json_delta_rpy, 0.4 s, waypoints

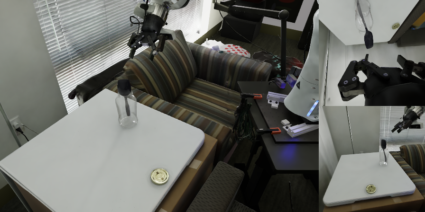R 662 -54 309, 32 73 -60, -86 49 15, 88. Camera 594 775 760, 0 -77 -63, -100 0 0

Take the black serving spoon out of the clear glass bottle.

{"arm": {"position": {"x": 61.9, "y": -0.6, "z": -32.4}, "rotation": {"roll": 6.2, "pitch": -13.3, "yaw": 13.7}}}
